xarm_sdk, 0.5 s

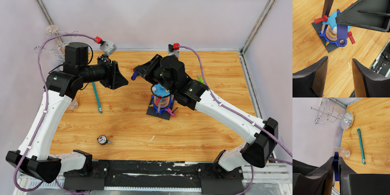R 321 52 353, 79 56 -24, 15 -58 -80, 8. L 274 117 352, 47 -76 -44, -71 -63 32, 36. Camera -163 7 962, 50 3 -86, 2 -100 -2
right.set_servo_cartesian([321.5, 51.8, 352.9, -106.9, -32.9, -45.7])
right.set_gripper_position(72)
left.set_servo_cartesian([274.3, 116.6, 351.9, 143.7, -57.1, -16.9])
left.set_gripper_position(333)

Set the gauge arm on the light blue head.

right.set_servo_cartesian([321.2, 53.3, 349.3, -107.9, -32.9, -45.0])
right.set_gripper_position(0)
left.set_servo_cartesian([274.2, 116.6, 351.7, 143.6, -57.1, -17.1])
left.set_gripper_position(338)
